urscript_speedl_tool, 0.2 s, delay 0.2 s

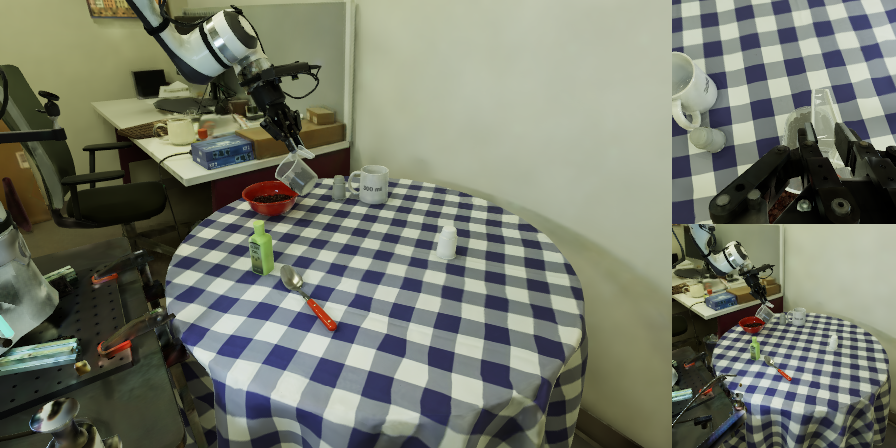R -100 268 903, 48 82 -31, -53 -1 -85, 24. Camera 468, 0 47 88, 100 0 0

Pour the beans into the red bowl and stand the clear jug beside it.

speedl(in_tool([-0.056, 0.001, -0.042, 0.01, 0.67, 0.00]), a=5)
rq_move(255)
